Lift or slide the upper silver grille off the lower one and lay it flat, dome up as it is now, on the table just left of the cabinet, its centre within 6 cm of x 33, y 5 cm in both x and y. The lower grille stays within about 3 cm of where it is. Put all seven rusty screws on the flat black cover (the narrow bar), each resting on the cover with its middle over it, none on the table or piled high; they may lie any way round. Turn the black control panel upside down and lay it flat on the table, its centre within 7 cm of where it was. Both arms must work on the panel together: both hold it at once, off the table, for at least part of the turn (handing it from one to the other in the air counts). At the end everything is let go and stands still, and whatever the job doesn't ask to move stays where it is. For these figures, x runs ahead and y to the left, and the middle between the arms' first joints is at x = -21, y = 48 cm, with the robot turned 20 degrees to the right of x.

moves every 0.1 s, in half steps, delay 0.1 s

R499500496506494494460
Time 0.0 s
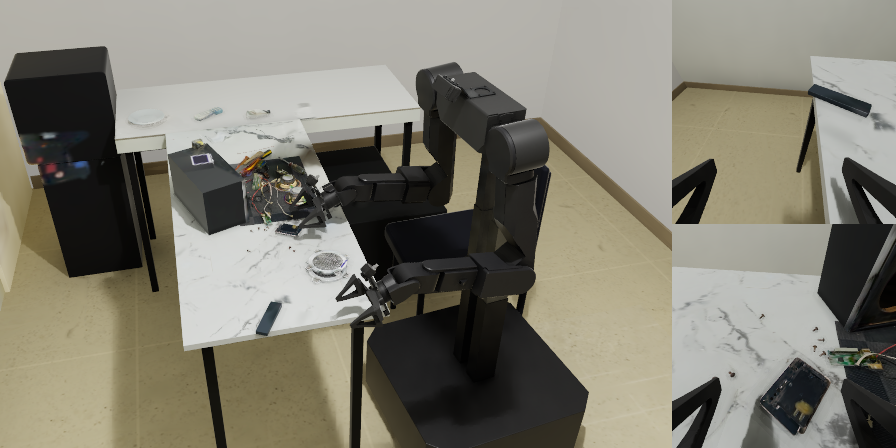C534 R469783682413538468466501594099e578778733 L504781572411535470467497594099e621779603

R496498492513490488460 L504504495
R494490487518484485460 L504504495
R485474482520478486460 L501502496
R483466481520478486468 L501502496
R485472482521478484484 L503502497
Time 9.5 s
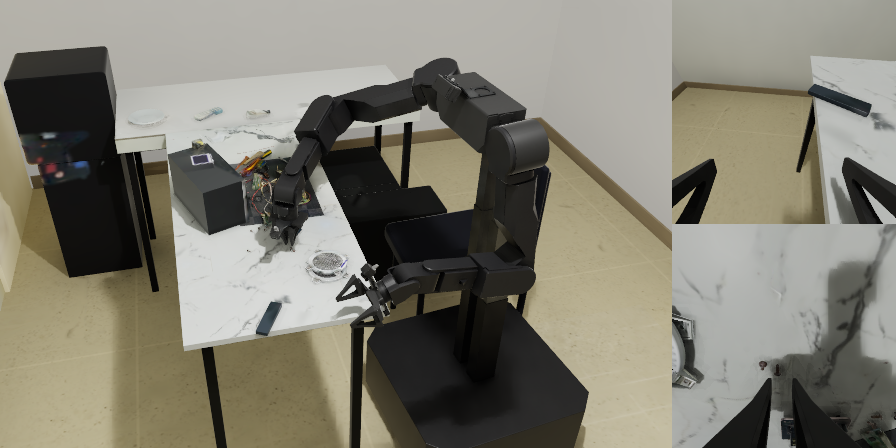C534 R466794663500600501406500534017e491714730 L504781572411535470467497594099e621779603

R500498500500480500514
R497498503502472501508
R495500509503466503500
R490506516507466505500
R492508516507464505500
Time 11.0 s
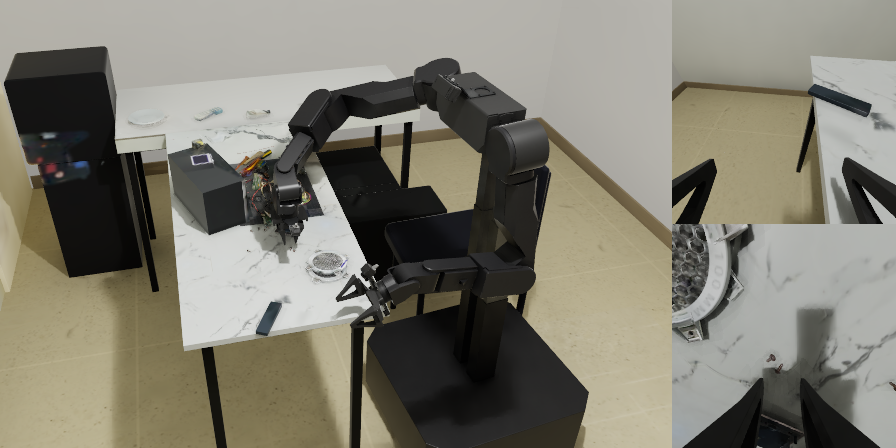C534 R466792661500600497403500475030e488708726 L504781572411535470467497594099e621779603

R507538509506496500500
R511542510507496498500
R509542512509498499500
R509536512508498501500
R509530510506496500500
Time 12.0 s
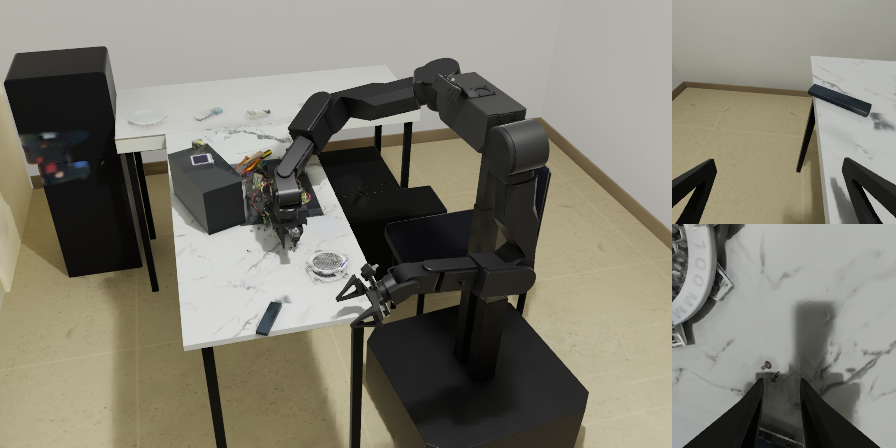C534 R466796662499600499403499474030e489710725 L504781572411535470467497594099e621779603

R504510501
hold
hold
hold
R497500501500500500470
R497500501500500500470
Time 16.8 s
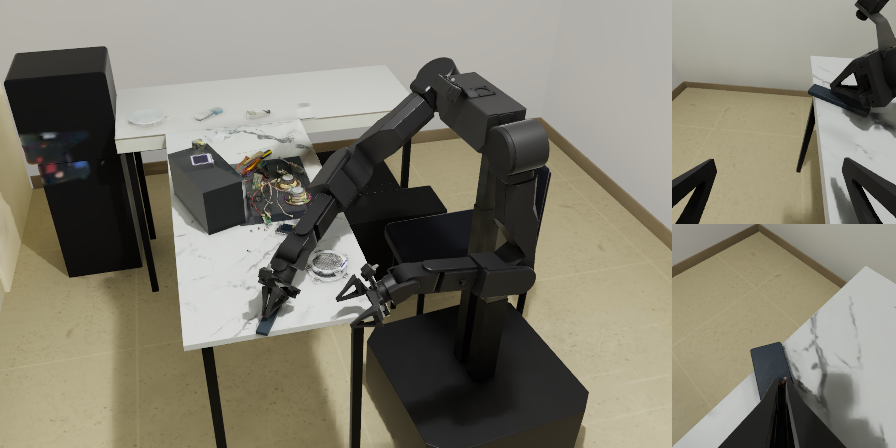C534 R454793581460567437415499553006e503731676 L504781572411535470467497594099e621779603

R500506500
hold
hold
hold
hold
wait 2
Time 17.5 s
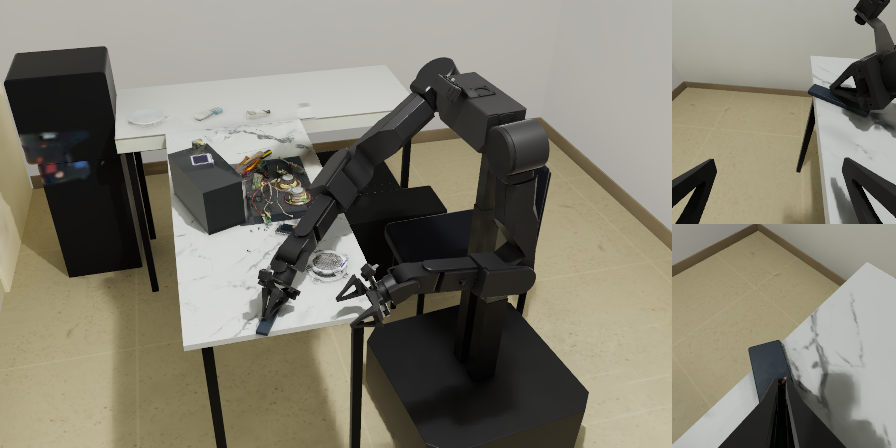C534 R454794581460567438416499554006e504731675 L504781572411535470467497594099e621779603

hold
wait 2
R504500499
R511502498
R517502495
R512500496
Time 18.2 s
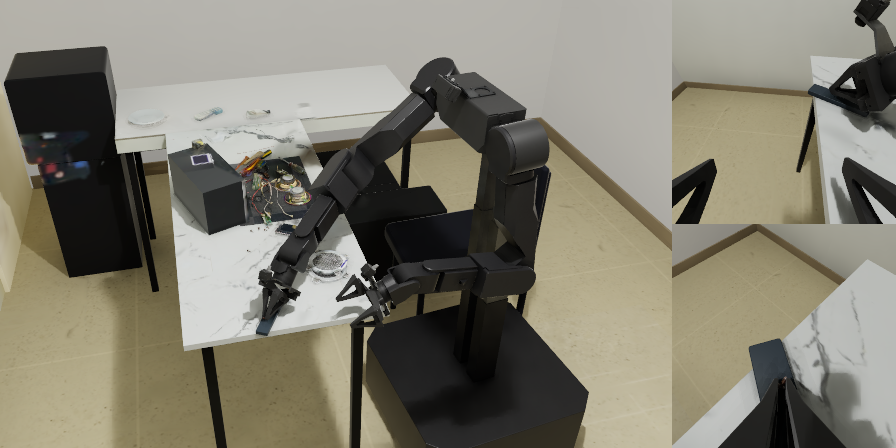C534 R454794581460567438416500554006e504732675 L504781572411535470467497594099e621779603

R505496498
hold
R500496500
hold
hold
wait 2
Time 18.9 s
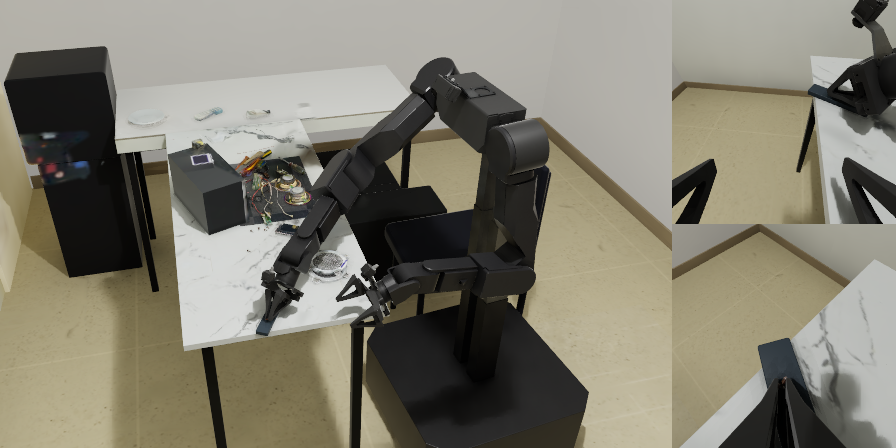C534 R456794580460567437416500554006e504732676 L504781572411535470467497594099e621779603

R496500505
R497500503
hold
R497500503
R497500503
R497500503502500501525
R497500503502500501525
R497498501500500500520
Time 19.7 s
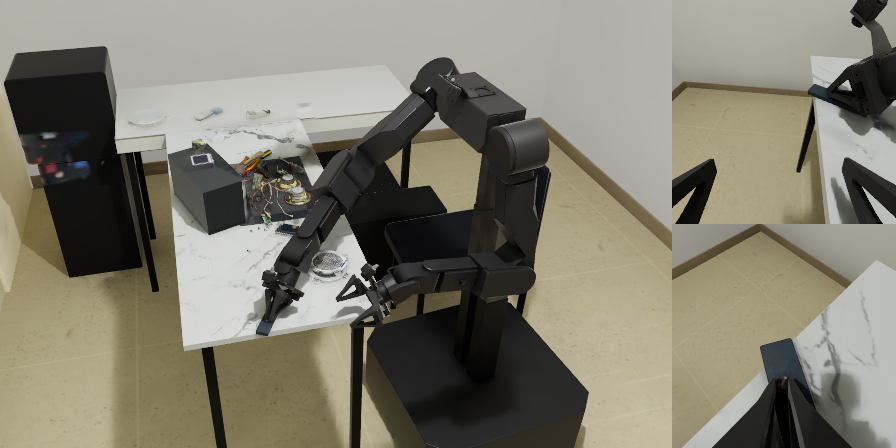C534 R456794580461567437415500553018e504732676 L504781572411535470467497594099e621779603

R497498501
R497498501
hold
hold
R499474508
R499450515503500499500
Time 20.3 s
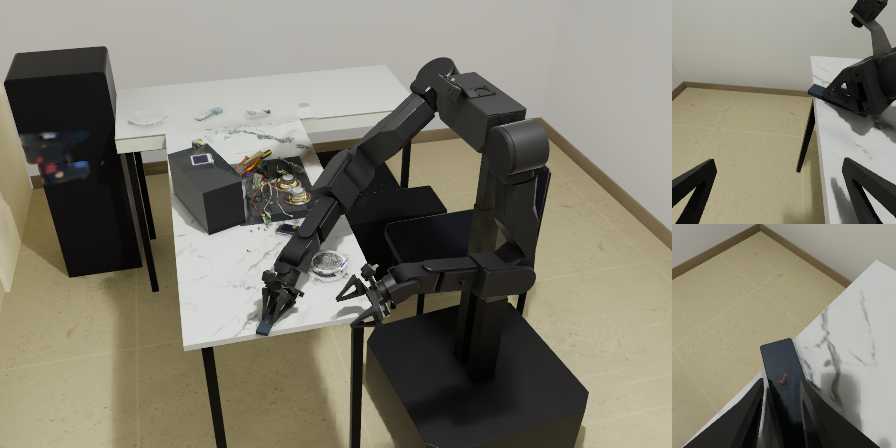C534 R456794580461568438416500554029e504732677 L504781572411535470467497594099e621779603

R504448537508498494500
R508454554513496492500
R507452558511496493500
R508464560512496491500
R516476561513494488500
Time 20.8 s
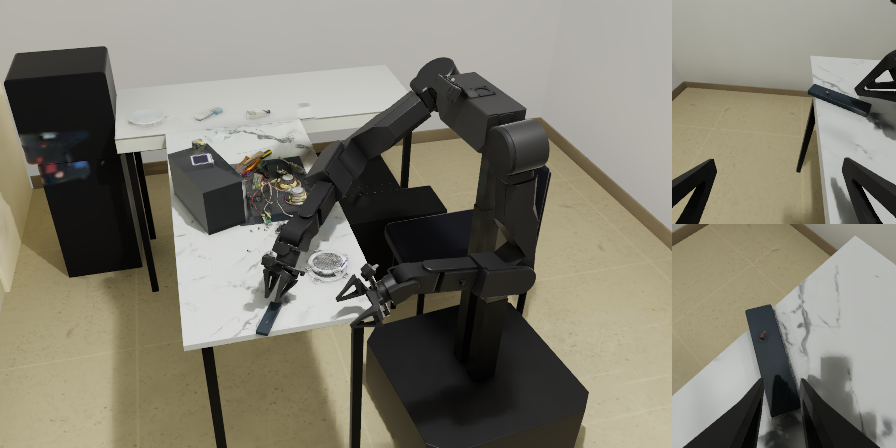C534 R458787596466579449415498553029e498731692 L504781572411535470467497594099e621779603

R516484563515496488500
R507488539506498494500
R509488539506496494500
R518490551515496488500
R514488569517496489500
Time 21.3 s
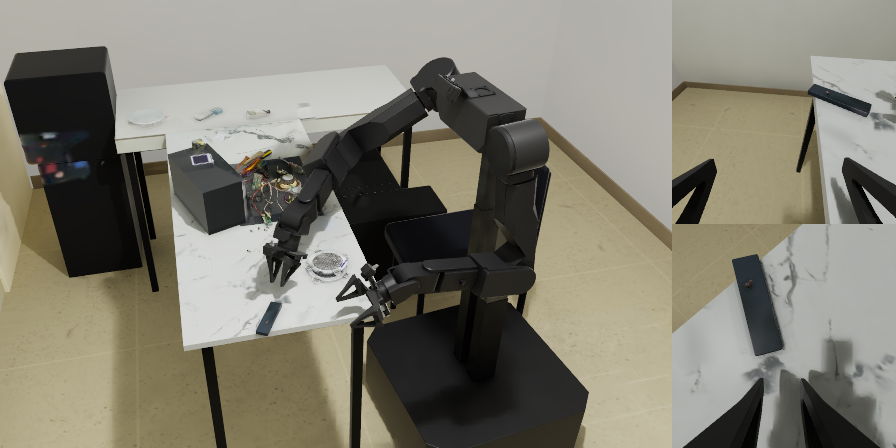C534 R461786608474586457414499551029e495730702 L504781572411535470467497594099e621779603

R501488545508498494500e495496537
R505490544509498493500e498498535
R513492552512498490500
R511490570516496491500
R501494551509500493500
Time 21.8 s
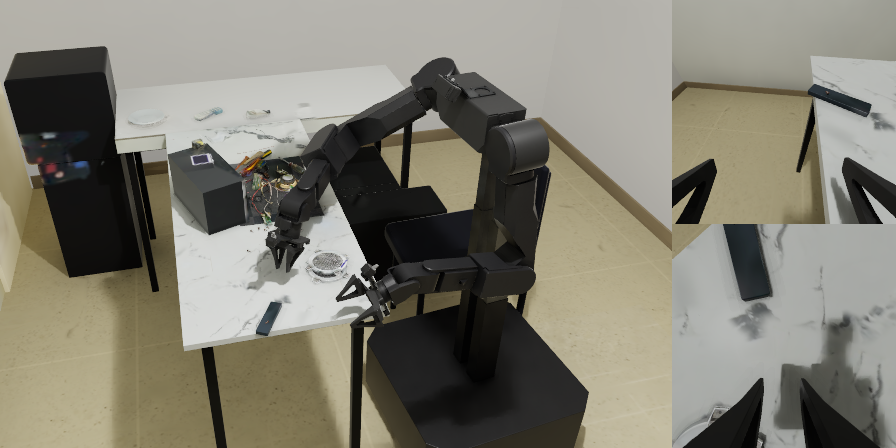C534 R463785623481593469413498548029e494728711 L504781572411535470467497594099e621779603

R509496546510500491500
R520494552513496488500
R517492566515496488500
R503494552511500493500
R505492546511498493500
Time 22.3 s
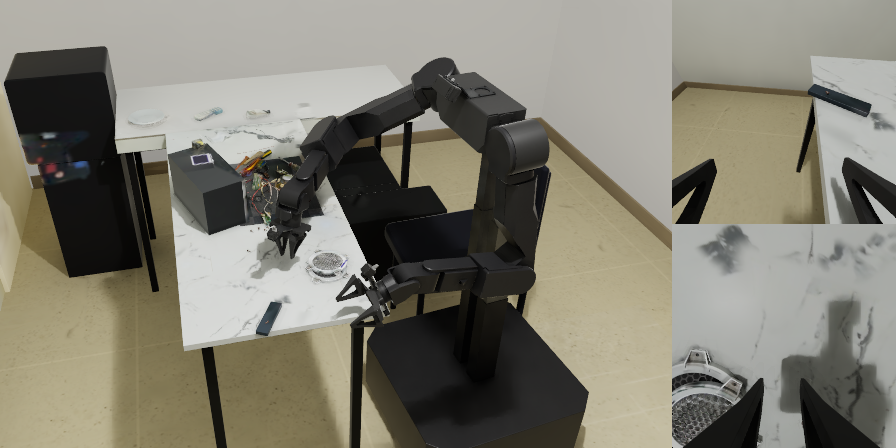C534 R465786638488598482412498548029e493726721 L504781572411535470467497594099e621779603

R516490550515496488500
R514492569517496487500e489456536
R501494549509500493500e488456528
R498500542510498497500
R510510531509496493500
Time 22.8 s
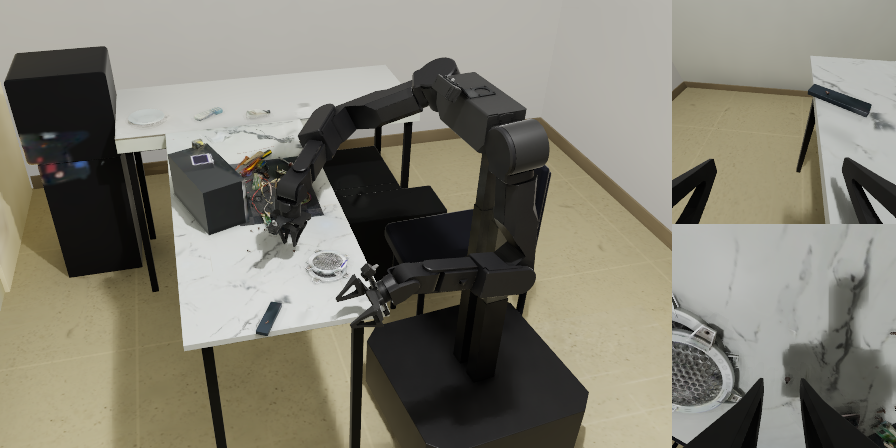C534 R467785652495600493411499546029e492719728 L504781572411535470467497594099e621779603

R515518535510498491500
R508518537509500493500e494474511
R510516531507500492500e492470506
R501504520507500498500
R497500503
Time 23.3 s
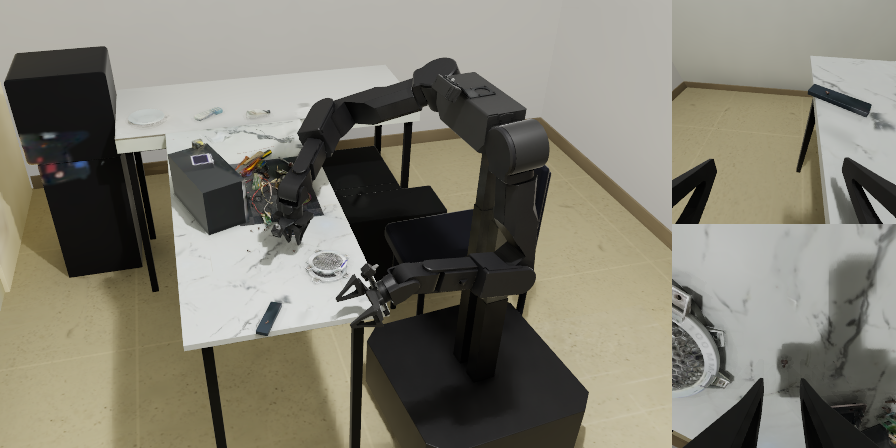C534 R469790659500600501410500544029e491716730 L504781572411535470467497594099e621779603

R501508498
R501514498e493482489
R503516499e492482487
R499514502
R493508495
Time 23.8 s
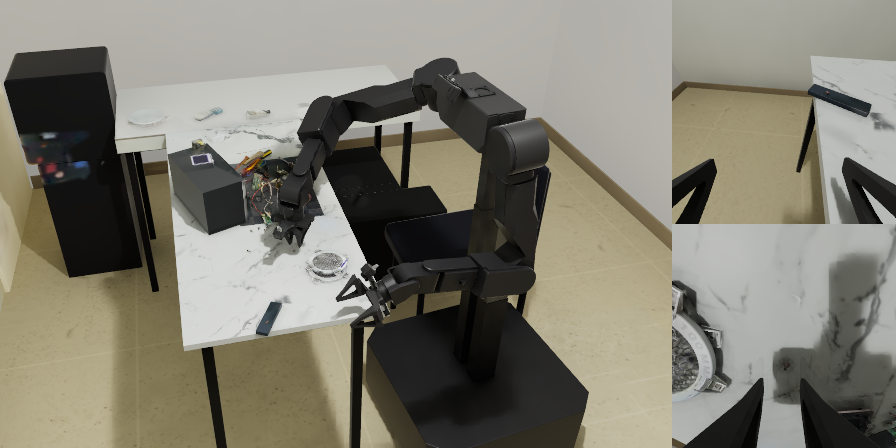C534 R470792660500600501410500544029e491715729 L504781572411535470467497594099e621779603

R497506497
R499504496
R502502494
R502502494
R502502494
R502502494
R503502492
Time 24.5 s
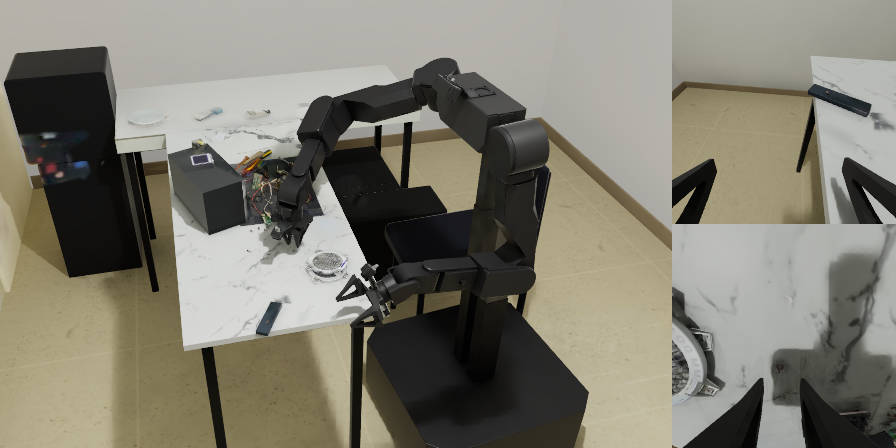C534 R469793661500600501411499545029e491715729 L504781572411535470467497594099e621779603

R503500491
R501498490
R503498492
hold
hold
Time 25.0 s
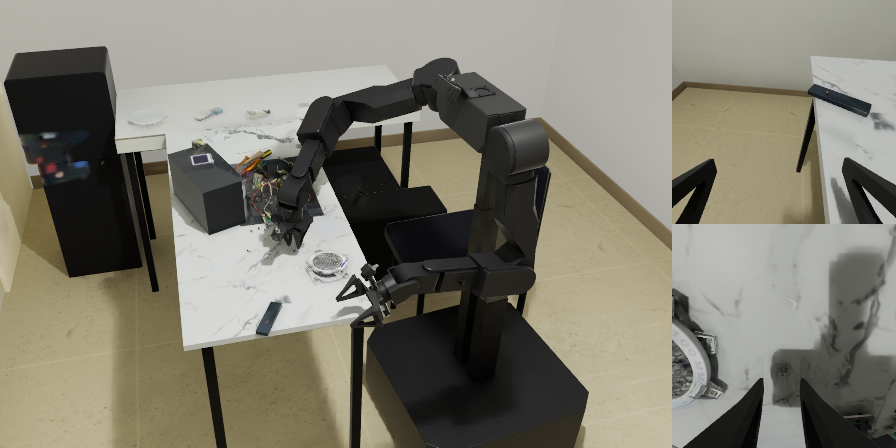C534 R469794660500600501411500545029e491715728 L504781572411535470467497594099e621779603

hold
R496504499
R495510496
R496514499
R501516498
R504518501
R506522502e499498491
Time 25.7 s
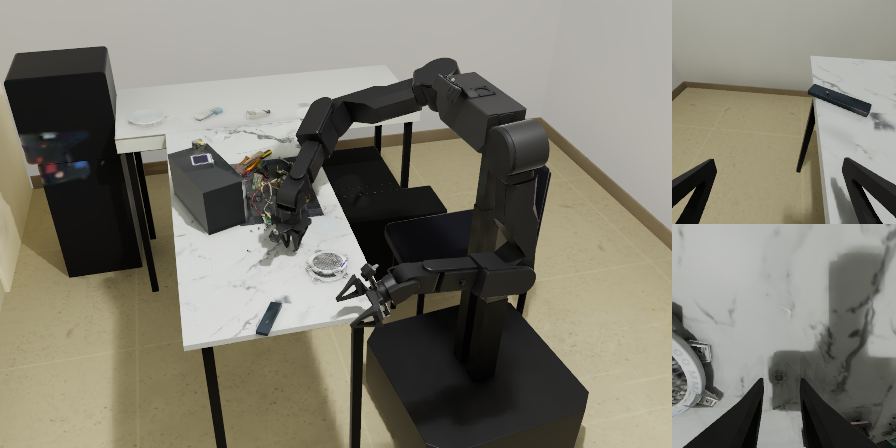C534 R468795659500600500411499545029e490715727 L504781572411535470467497594099e621779603

R506522502e497498490
R504520506
R496506501
R497504501
R497504501
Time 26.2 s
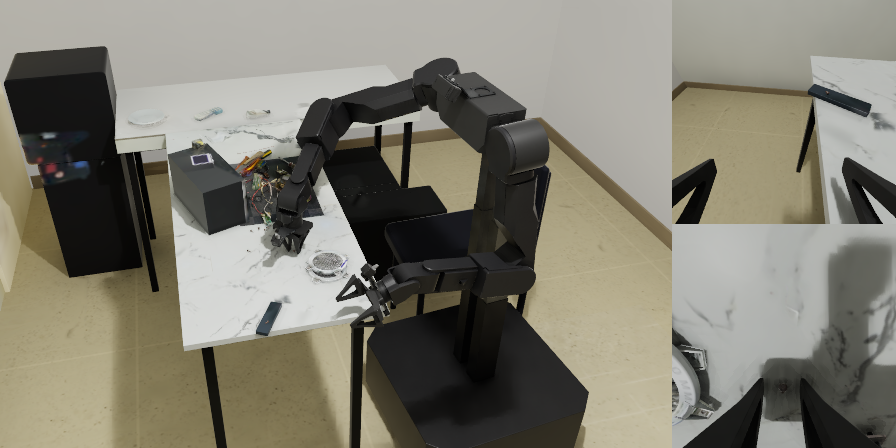C534 R469798659501600501411500545029e490715726 L504781572411535470467497594099e621779603

R497504501
R497504501
R497504501
R497504501
R497504501
R497504501
R497504501
R497504501
R497504501
R497504501
R497504501500500500471
R497504501500500500471
R504504499500498500484
R508504496
R504502499
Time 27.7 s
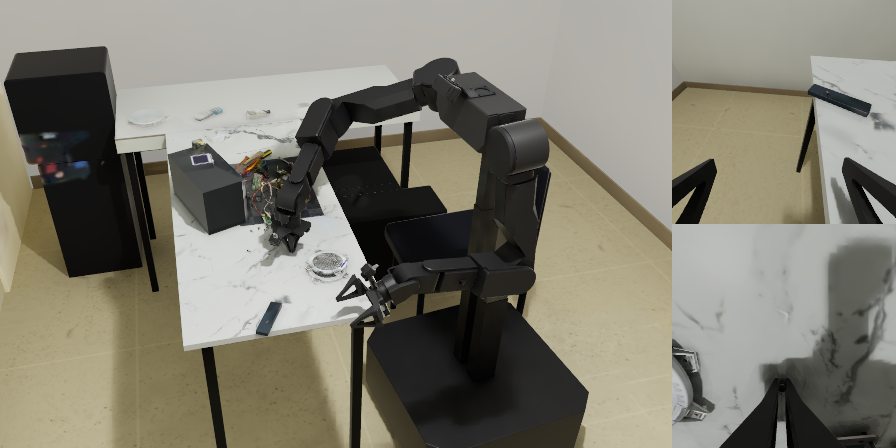C534 R468798659500600501411500546005e490715726 L504781572411535470467497594099e621779603

hold
R501474498
R499446496
R491428459487500506496
R476418425477504511496
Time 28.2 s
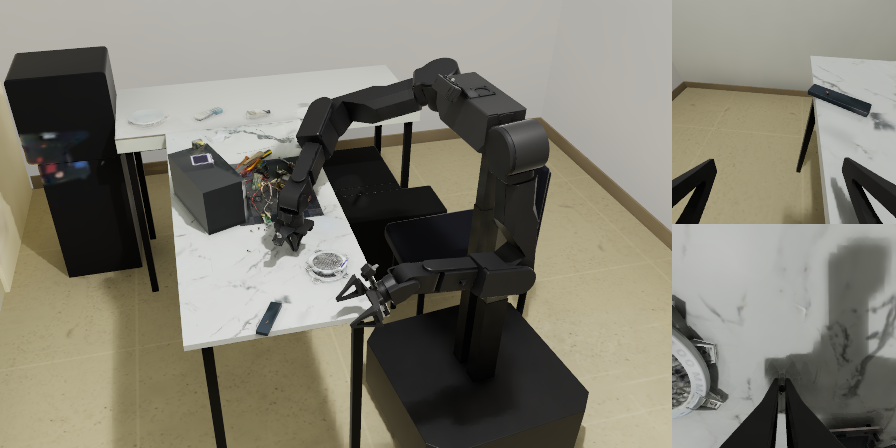C534 R470795658500600501410500544005e490714725 L504781572411535470467497594099e621779603

R475442417476506513496
R486470408477502511496
R489488413480502510496
R483492452487504506496
R478496460489506507496
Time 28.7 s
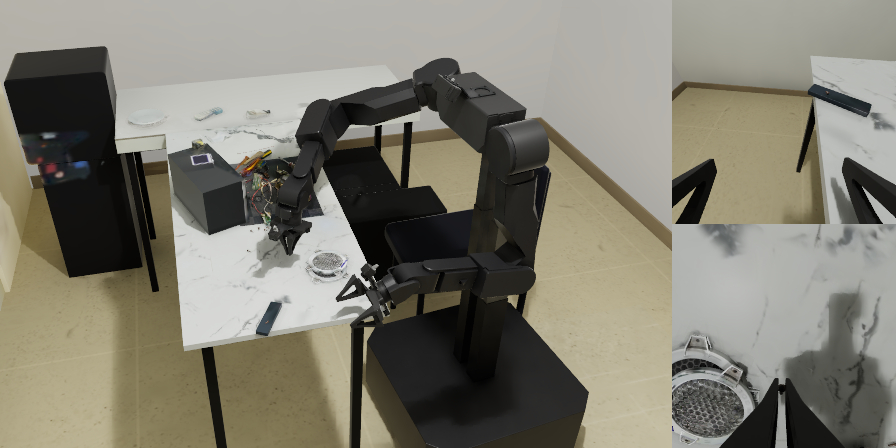C534 R467785638492598483411500545005e489712718 L504781572411535470467497594099e621779603

R474500448486508510496
R480500425483506511496
R494502447489502507496
R490506456490504505496
R475506451485506507496
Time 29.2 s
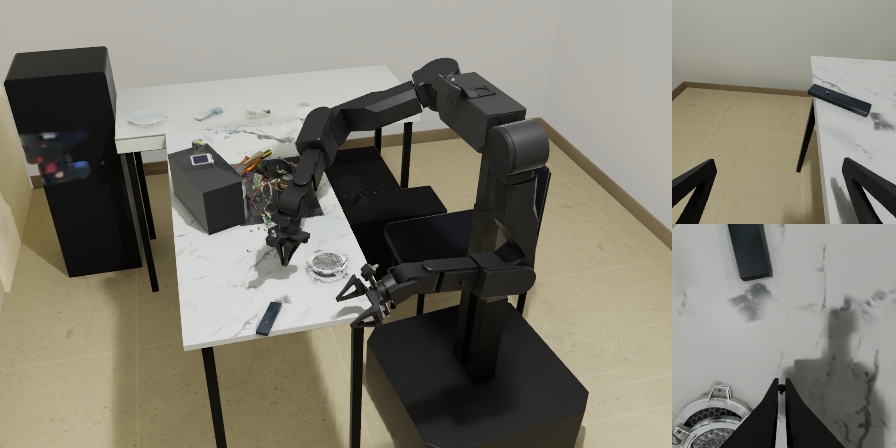C534 R464784624485595472411499546005e489715709 L504781572411535470467497594099e621779603

R475506434482508508496
R490502452489504507496
R491504454490504505496
R478504450486506510496
R477506434484508509496e518532451
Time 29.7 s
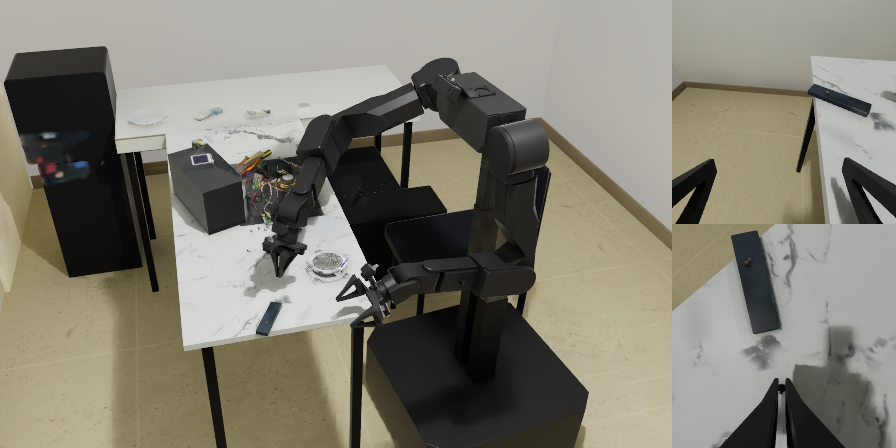C534 R459784609476588460413498549005e491718699 L504781572411535470467497594099e621779603

R493506453490504505496e514528467
R493510455489506502496
R479508452485506507496
R474508437484508509496
R490508456490504503496
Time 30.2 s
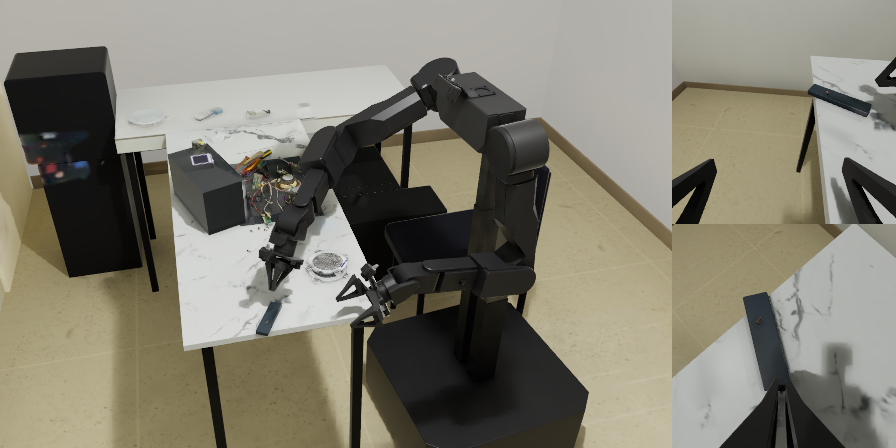C534 R457784595470581450414499551005e494721690 L504781572411535470467497594099e621779603

R491522467493504502496
R478528477492508506496
R479538482495508502496
R493530478496504501496
R489524483495506502496
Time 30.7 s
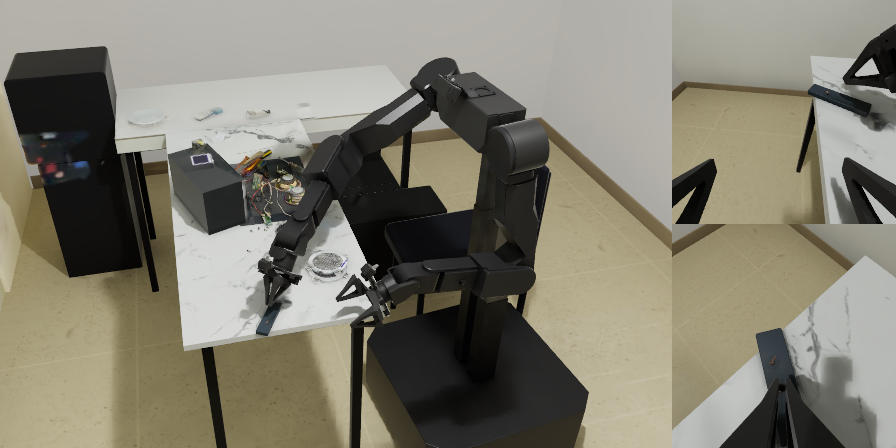C534 R456787585466576444414500551005e498723680 L504781572411535470467497594099e621779603

R489516496497506501496
R491522507
R492524510
R495526509
R500526506
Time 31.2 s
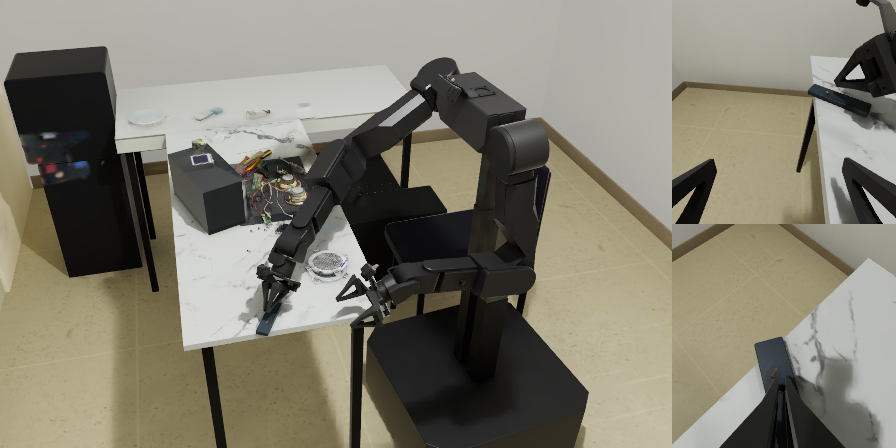C534 R455789582464574443415500553005e500724675 L504781572411535470467497594099e621779603

R500522506
R498520506
R497520508
R497518508
R500516506
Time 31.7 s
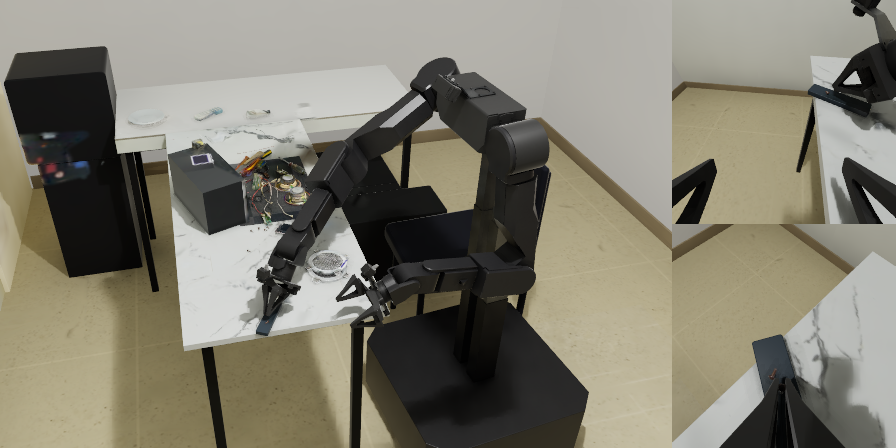C534 R455792582464574443415500553005e501725674 L504781572411535470467497594099e621779603

R500512506
R501510504
R501510504
R500510506
R501508504
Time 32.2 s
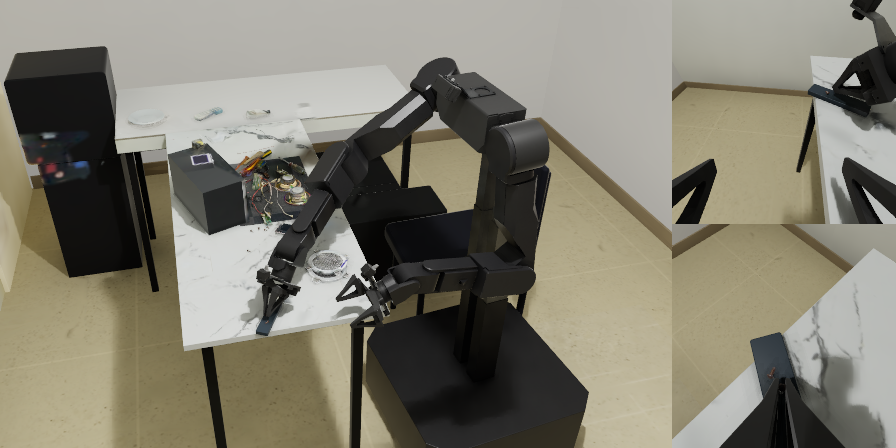C534 R455793583464574444415500553005e501725674 L504781572411535470467497594099e621779603

R499504502
hold
hold
hold
hold
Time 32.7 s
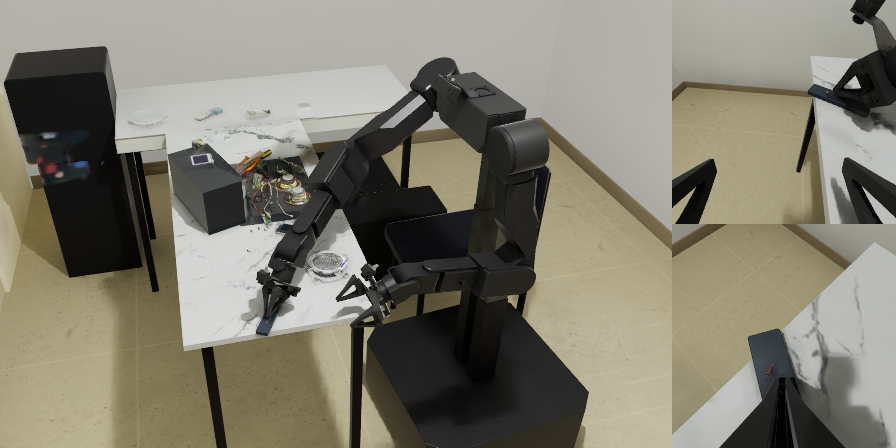C534 R455794583464575444416500554005e502726674 L504781572411535470467497594099e621779603

R501498498500500500526
R500500500500500500526
R500500500500500500520
hold
hold
hold
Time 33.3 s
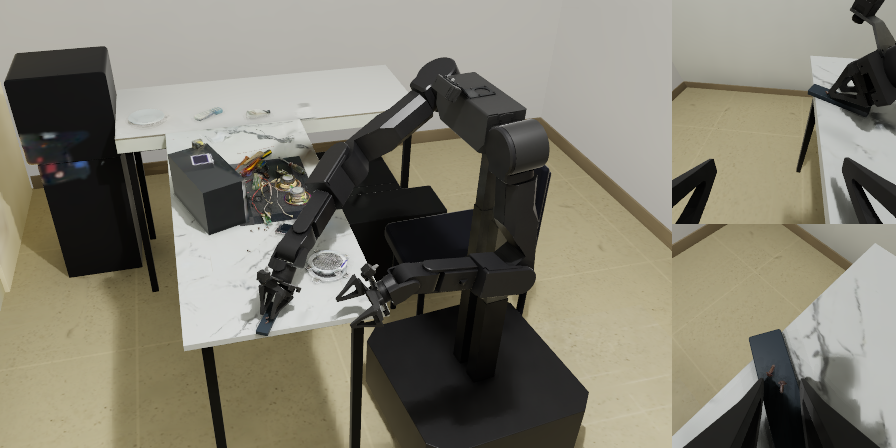C534 R455794583464575444416500554029e501725674 L504781572411535470467497594099e621779603

hold
R497476508502496501500
R496452511504492501500
R487442531508480507500
R465444557513472511500
R450458575519470513500
R453478577521470514500
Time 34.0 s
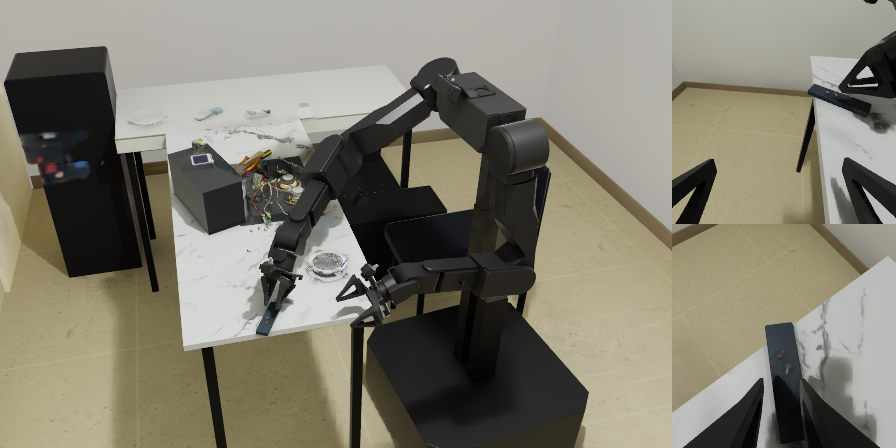C534 R457787587474578444408497539029e497722681 L504781572411535470467497594099e621779603

R467490569519470511500
R469492568519470511500
R458492574521470512500
R450490580521472512500
R442490583521476514500
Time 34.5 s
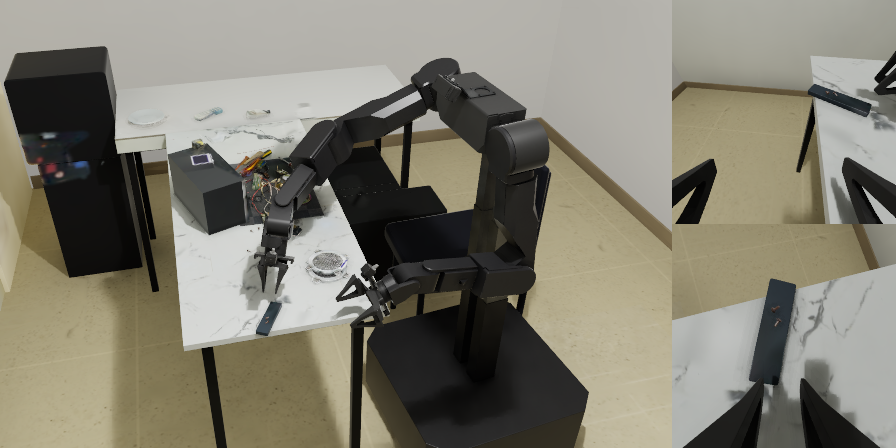C534 R455786599487585449401488506029e492713687 L504781572411535470467497594099e621779603

R445492582521476512500
R451492582521474512500
R450490580521476514500e491466507
R453488579521474512500
R451490578519476511500
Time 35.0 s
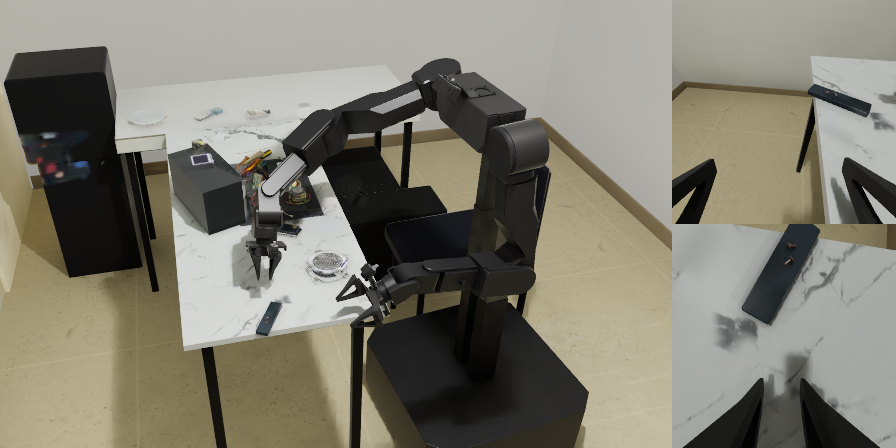C534 R451787614494591460405482474029e490706687 L504781572411535470467497594099e621779603

R449488577521474514500
R460486571521472512500
R461486569521472512500
R466484558519470511500
R470484555521470512500
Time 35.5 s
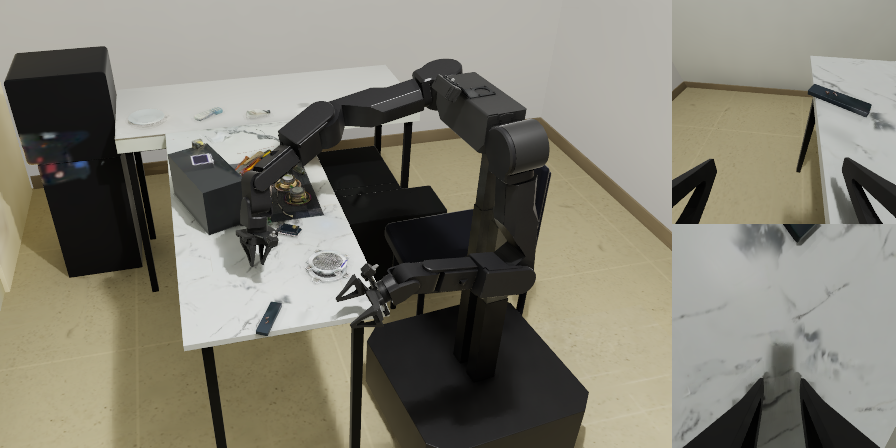C534 R444788631497596473417483447029e490699685 L504781572411535470467497594099e621779603

R472484554521468512500
R473484556520468509500
R475484557520468509500e495480513
R478488556520466509500e492484523
R491490543512470502500
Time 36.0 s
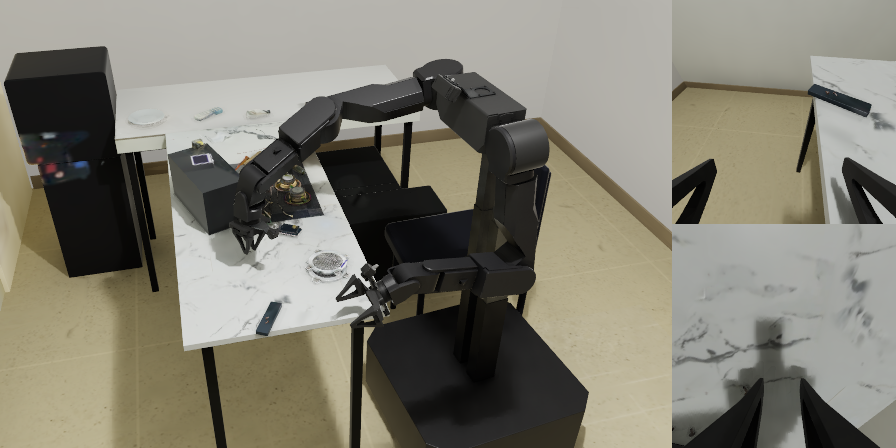C534 R439787645495599491438489422029e490695682 L504781572411535470467497594099e621779603

R481496565516470508500
R472494579520470509500
R473508575519476507500
R477520558515482505500e494518530
R486526546511486504500e493528531
